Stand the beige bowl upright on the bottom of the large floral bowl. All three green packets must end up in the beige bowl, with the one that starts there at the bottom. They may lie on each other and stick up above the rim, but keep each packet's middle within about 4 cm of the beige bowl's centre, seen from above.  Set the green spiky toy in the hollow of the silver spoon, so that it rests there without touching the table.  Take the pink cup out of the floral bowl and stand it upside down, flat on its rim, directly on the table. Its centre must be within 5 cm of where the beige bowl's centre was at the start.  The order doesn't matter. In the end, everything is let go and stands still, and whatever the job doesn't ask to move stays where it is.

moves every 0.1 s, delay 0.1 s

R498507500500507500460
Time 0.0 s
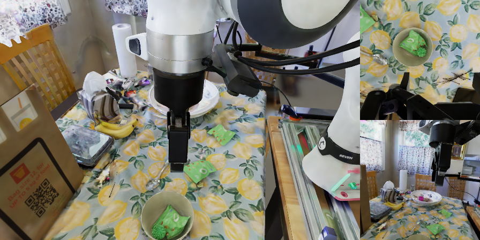C541 R494582320498599490500490401087e605473347

R497515500500514499460
R494529499501526499461
R491540499501535498470
R489547499501542498480
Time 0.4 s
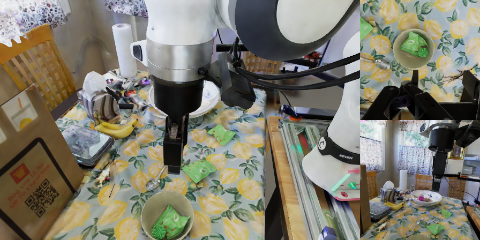C541 R493588319497600491480490403055e601473347

R488550501501545497489
R487551502502546497500
R486551503502546497500
R485550502502546497500
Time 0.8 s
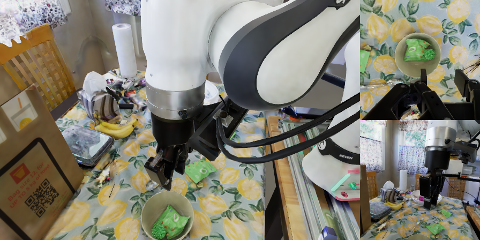C541 R491601319496600492442492419044e592473346

R486550502502546497500
R485550501502547497500
R484550500502547498500
R482550499501547498500
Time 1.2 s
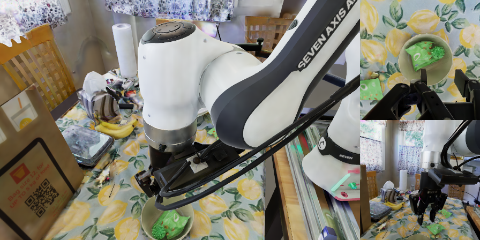C541 R489616319497600496411495454044e578477346

R481550499501547498500
R481550499501546497500
R481550498501545497500
R482545498501540498500
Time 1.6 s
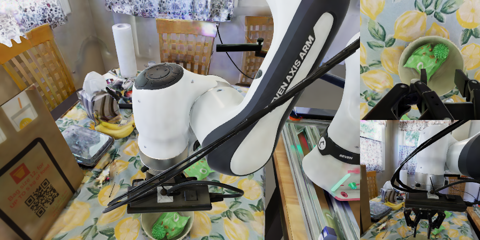C541 R486630319498600498400498500044e565482345

R483540498502535498500
R485530499502527499500
R486522499502520500500
R489512500501512500500
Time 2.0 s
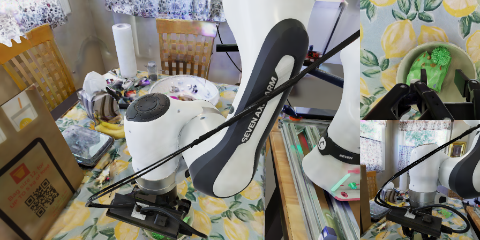C541 R484642318501600499406501534044e555489343

R491505500501507501500
R492501501501504501500
R493499501
R494500501
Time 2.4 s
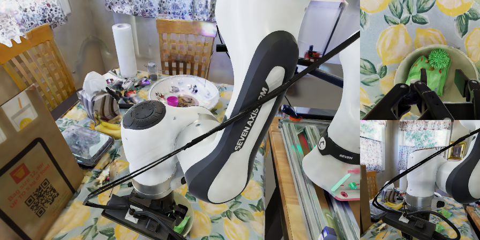C541 R482644318501600500409501541044e552491342

R495500500
R496500500
R498501500
hold
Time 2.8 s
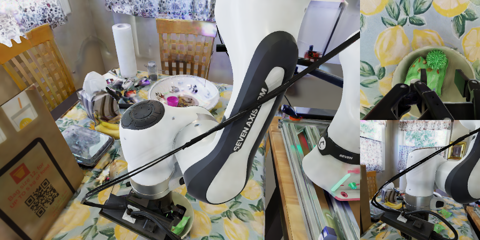C541 R481644318500600500409500542044e552491341

hold
hold
hold
hold
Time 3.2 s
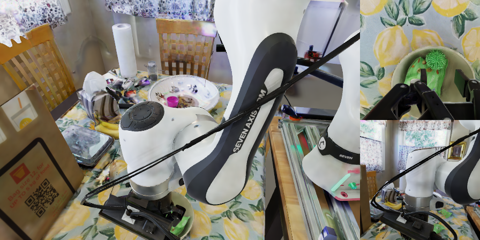C541 R481644318500600501409500542044e552491341

hold
R500509500
R500518500
R500526500
R500530499
R499528499
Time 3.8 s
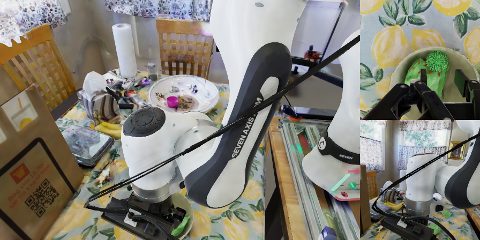C541 R482648318500600501409500542044e549493340

R498524499
R498520499
R498518499
R498516499
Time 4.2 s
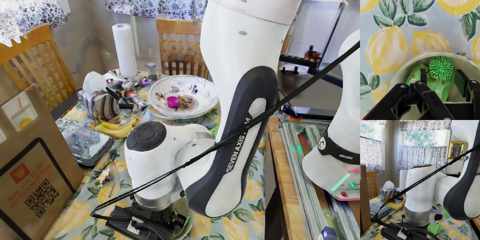C541 R482656318500600501409500542044e544498339

R498515499
R498511499
R499507499
R500504499
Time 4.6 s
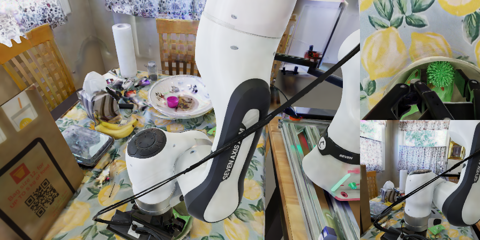C541 R481660318500600501409500542044e542501338

R500502499
R501501499500500500460
R501501499500500500460
R501501500500500500460
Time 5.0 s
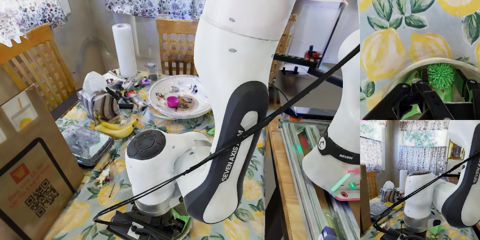C541 R481660318500600501409500542036e542501338

R500500500500500500468
R500500501500500500472
R500499501500500500472
R500499500500500500472
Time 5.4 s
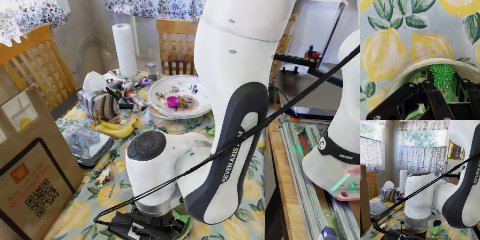C541 R481661318500600501409500542027e542501338

R500488500
R500476500
R500454502
R501433504
R501426525500493499490
R504429545500487498490
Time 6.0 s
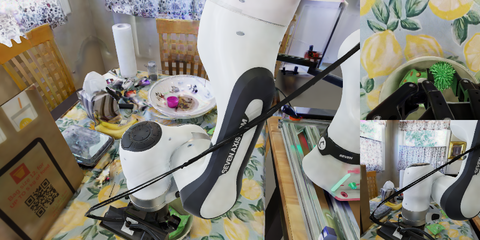C541 R478652318499600501409498541028e546497339

R505450570499480498490
R505471585498476497490
R504490589498472497490
R502501586498470496490
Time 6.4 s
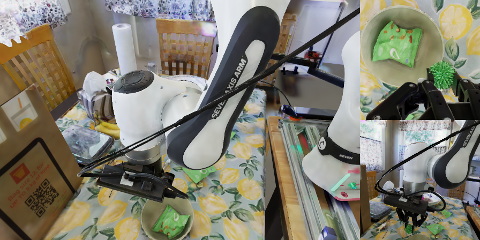C541 R473638343498600503402497520028e554489349

R502520565497476497490
R500537545497482497490
R498547520497489498490
R496552503497493499490
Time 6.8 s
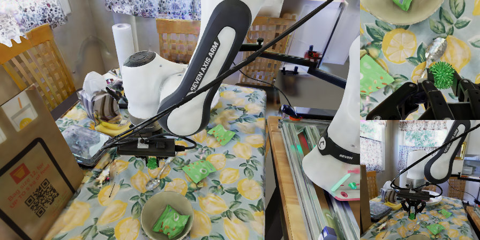C541 R474642362499600502400499503028e551491357

R496545496498495499490
R496535496499497499490
R495526498499497500490
R495520500
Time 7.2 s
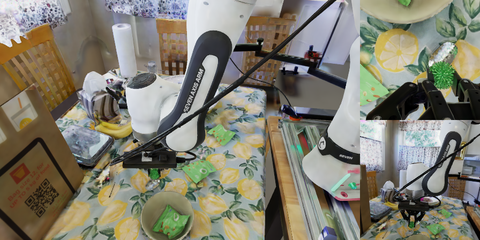C541 R474656362500600501400500500028e543499359

R496517501
R497516501
R497511501
R498507501
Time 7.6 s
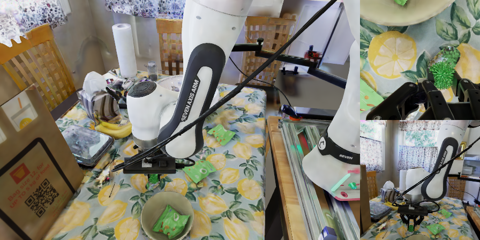C541 R474661362500600501400500500028e540503359

R498503501
R498500501
hold
hold
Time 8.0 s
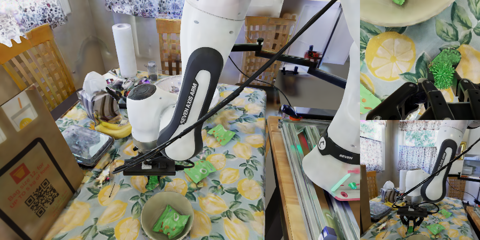C541 R473662362500600501400500500028e539504359

hold
R501500500500499499520
R501500500500499499520
R501500500500500499520
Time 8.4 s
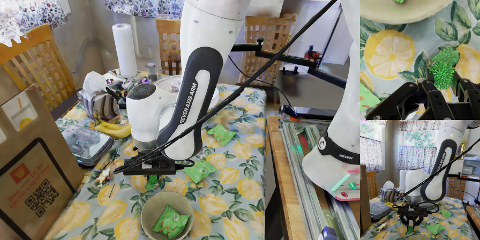C541 R473662362500600501400500498031e539504359

R501500500500500499513
R501488500
R501476500
R502456505500501499528
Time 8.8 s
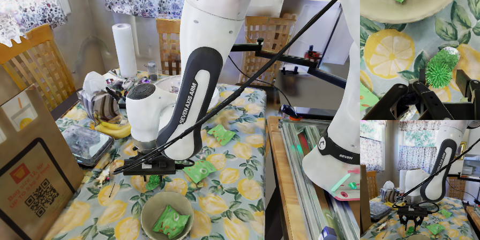C541 R472662362500600501400500497048e540502359

R504438510500501500528
R510441536505502499525
R518450560510504499516
R525468580514505498507
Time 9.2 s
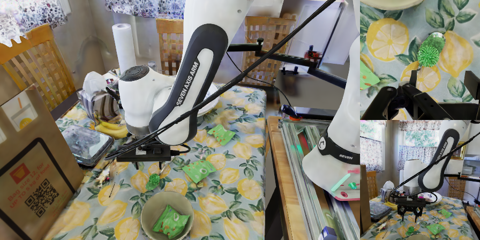C541 R470647371500600505400500498076e545497359

R527481588516506498500
R526490587517507498500
R523492585517507498500
R519494584517506498500
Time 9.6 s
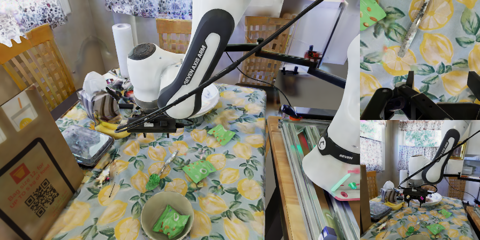C541 R475643397502598521400501502076e548494360

R515497585517506499500
R511499588517506500500
R508501589518506500500
R506502585517505500500
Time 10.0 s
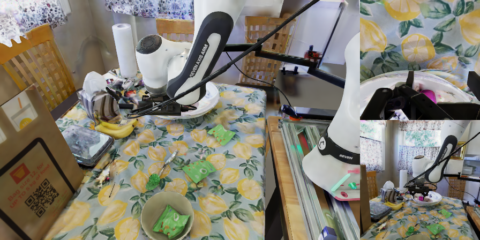C541 R482640428506592539400503509076e545497361

R504503581516505500500
R502504568514504501500
R501504559512503501500
R499505542509502501500
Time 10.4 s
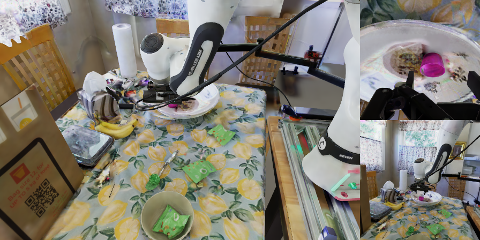C541 R484639452509585552401502513076e540503362

R498505530507502501500
R497505516505501502500
R496504508503501502500
R497504502
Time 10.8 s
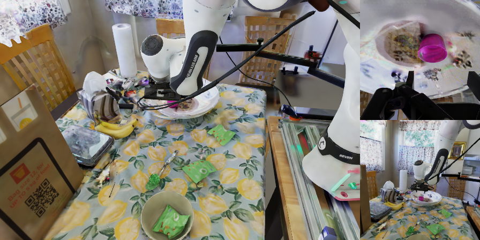C541 R484639459510582556401502515076e536508363

R498503500
R499503500
R500503500
R500503500
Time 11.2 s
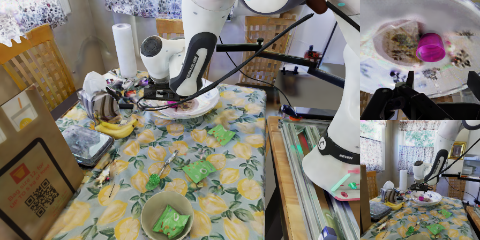C541 R483639459510581557401501515076e536508362

R500502500
hold
hold
hold
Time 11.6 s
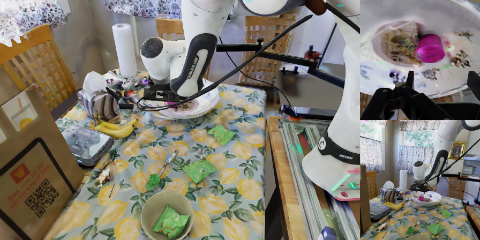C541 R483640459509581557401500515076e536509362

hold
R503511503
R506522507
R508534511
R509543514
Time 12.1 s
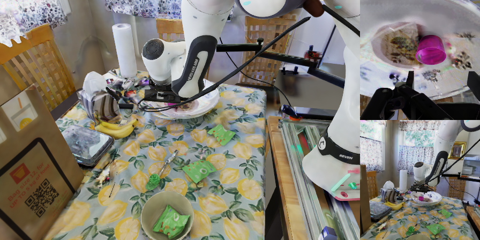C541 R484642460509581557401500515076e535511363

R505541515
R501537515
R497529514
R495524513
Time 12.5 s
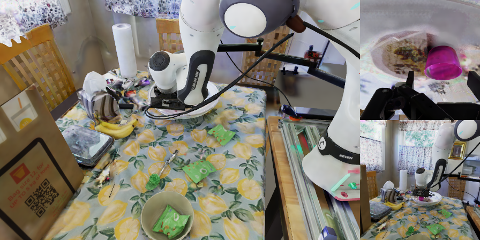C541 R488653464509581558401501515076e531519366

R494515509
R494509505
R494505501
R495504499
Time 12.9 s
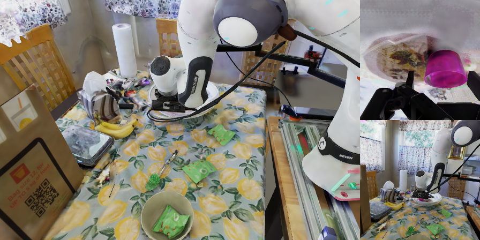C541 R488657467509581558401501514076e529523368

R495503498498501501460
R497503499498501501460
R499502500499501500460
R501501501499500499460
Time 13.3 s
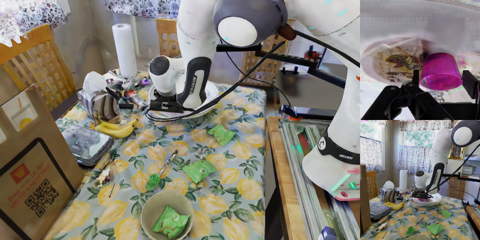C541 R486658467508582557401499516056e529523369

R501501500499499499460
R502501500500499499460
R502501499500500499460
R502501499
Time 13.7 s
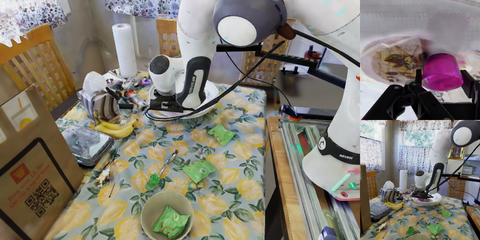C541 R486658467508582557401499515056e529523369

R502500499
R502500499
R502500499
R502500499
R502500499
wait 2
R501488498
R500476496
R499454494
R498434491
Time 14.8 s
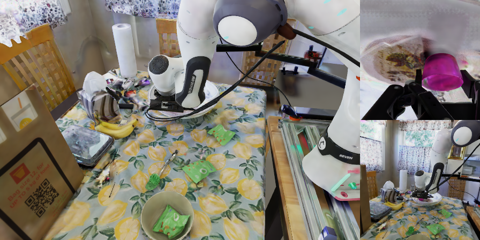C541 R486657467509581557401501515056e530522369

R493426480494500502490
R490428467488501504490
R483448450475503508490
R476467439465504512490
